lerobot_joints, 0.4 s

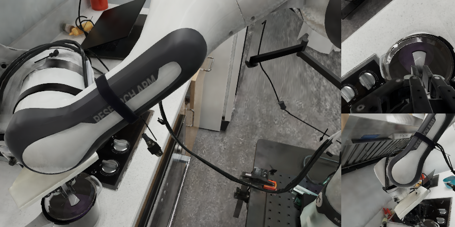R joints -1 22 22 -100 -12 114 61, 594 182 116, -9 -8 -99, 58 81 -11, 12. Camera 296 437 665, 20 -68 -70, -96 -28 0
{"j1.pos": -1.2, "j2.pos": 22.4, "j3.pos": 21.9, "j4.pos": -99.6, "j5.pos": -12.2, "j6.pos": 114.1, "j7.pos": 61.3, "grip.pos": 13}

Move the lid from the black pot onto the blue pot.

{"j1.pos": -6.2, "j2.pos": 15.6, "j3.pos": 20.5, "j4.pos": -100.2, "j5.pos": -8.9, "j6.pos": 109.0, "j7.pos": 53.0, "grip.pos": 0}
